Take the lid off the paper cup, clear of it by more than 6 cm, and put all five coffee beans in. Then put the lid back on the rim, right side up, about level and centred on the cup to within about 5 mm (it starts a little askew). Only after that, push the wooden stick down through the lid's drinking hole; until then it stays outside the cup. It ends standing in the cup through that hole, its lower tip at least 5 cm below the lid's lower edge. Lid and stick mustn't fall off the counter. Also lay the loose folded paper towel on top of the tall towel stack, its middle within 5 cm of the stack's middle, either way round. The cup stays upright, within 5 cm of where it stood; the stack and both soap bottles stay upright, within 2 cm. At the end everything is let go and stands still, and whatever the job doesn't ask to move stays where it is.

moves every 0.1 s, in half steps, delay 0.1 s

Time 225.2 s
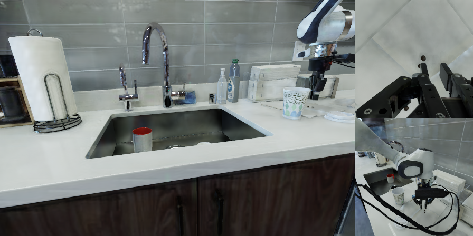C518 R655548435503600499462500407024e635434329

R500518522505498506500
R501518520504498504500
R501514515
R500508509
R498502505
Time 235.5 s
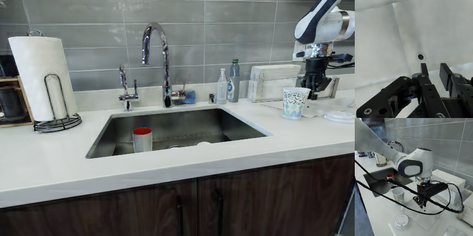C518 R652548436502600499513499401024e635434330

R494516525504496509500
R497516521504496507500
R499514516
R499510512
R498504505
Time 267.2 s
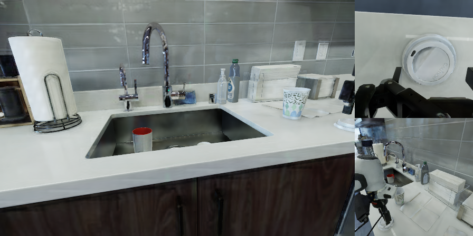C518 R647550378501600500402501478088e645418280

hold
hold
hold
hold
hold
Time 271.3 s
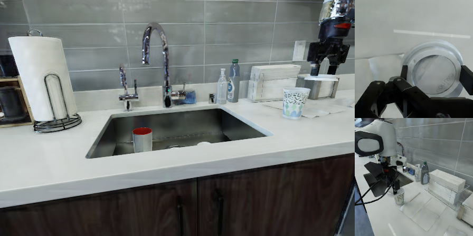C518 R623521401496600493404495473073e640419291

R430522597484500481490
R454520578488502484490
R481508552495506489490
R494492534499508494490
R503482519503508496490
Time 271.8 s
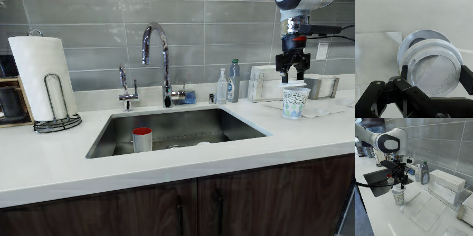C518 R613528413506599484405500469072e630423310

R504476512504508498490
R504476507504508498490
R504478507504508498490
R504482504502506499490
R505488502
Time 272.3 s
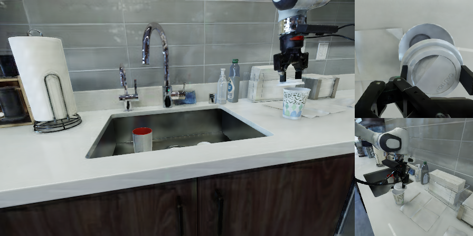C518 R613526415506599485404501471072e629424311

R504492498
R503496496
R500498496
R500498496
R503500496
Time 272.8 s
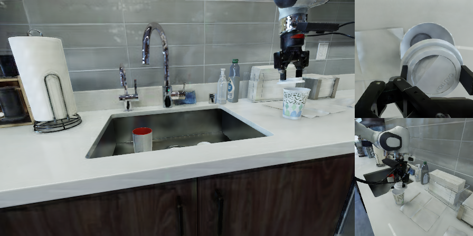C518 R613525415505599485404501472072e629424311

R503500496
R503502496
R503502496
R503502496
R503502496
R504502498
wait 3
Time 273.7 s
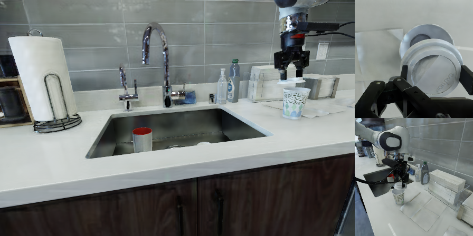C518 R613525414506599485404501472072e630423311

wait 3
R505512493
R511522486501502502490
R513524480
R512524479
R508516480
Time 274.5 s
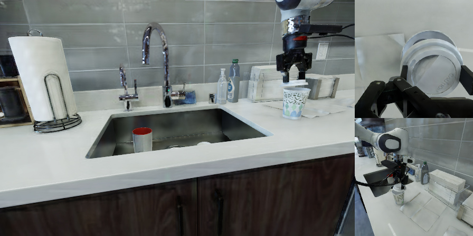C518 R615528411506598484404501473072e630423310

R505510484
R503506487
R502502490
R502502495505500502490
R502504499508500503490
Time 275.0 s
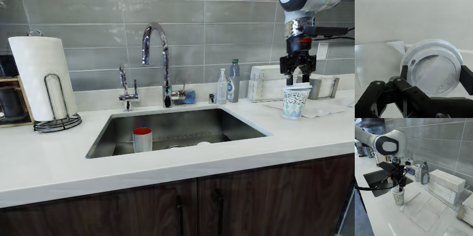C518 R616529408505599484404500473072e632422306

R501506502515500504490
R501510502521500507490
R500510500526500507490
R501510497527500509490
R501508497521500505490
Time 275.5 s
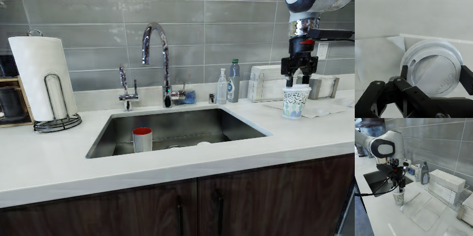C518 R616531408502600495404500472072e633420302

R501506497513500505490
R501504502505500502490
R500502504
R502502508503500501514
R500502509503500501513
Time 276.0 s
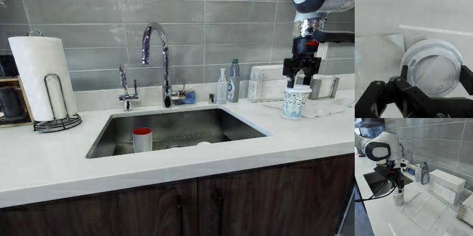C518 R616531407501600499404500472072e635419299

R500502509503500501513
R501502506503500501505
R501502506
R502502504
hold
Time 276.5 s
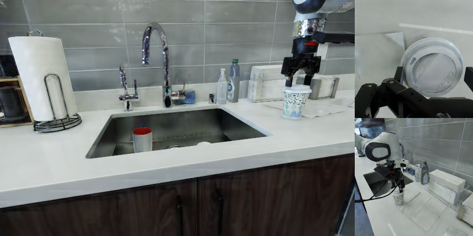C518 R616531408500600500404500472085e635419299

hold
hold
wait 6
R498482501
R498462501
R495442509500500500472
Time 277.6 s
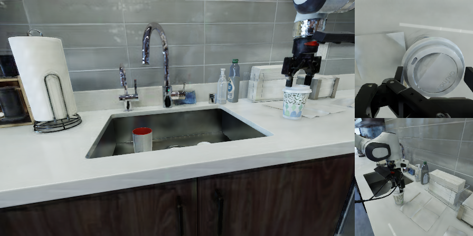C518 R616531409500600501404500473085e635419299

R495424513499498498472
R491440540499494498460
R487462564498492496460
R486500589496488496460
R485536610493488495465
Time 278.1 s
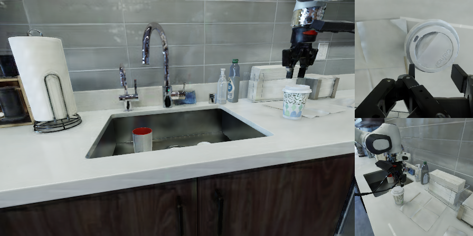C518 R615522418500600505405502469041e633422304

R489580628491486495474
R495612639490486498483
R500626631494486501492
R503628623495486503500
R499610592496490502500
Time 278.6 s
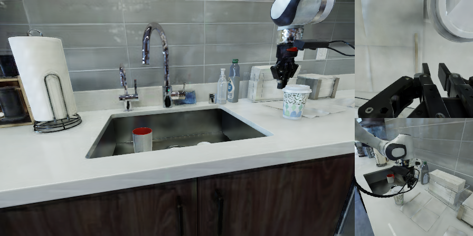C518 R616539435502600502408503461020e627429321

R492588566497492504500
R485550543498496505500
R482522527498498505500
R483502520
R485494514
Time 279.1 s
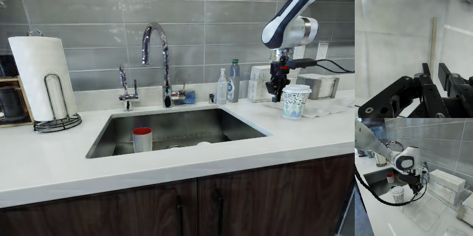C518 R617551442503600501409504458020e624437332

R486496512
R487498509
R489500505
R494502501
R497502499
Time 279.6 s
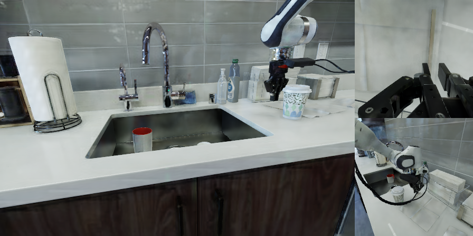C518 R615550444501600502409502458020e624438333

hold
hold
hold
hold
hold
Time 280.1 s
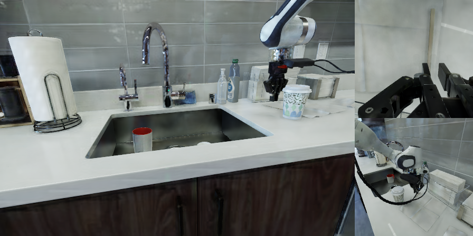C518 R615551444501600500409501458020e624438334

R505516491
R510532484
R508540485
R507542488
R504534494
R501526497507500501500
R500520500507500501500
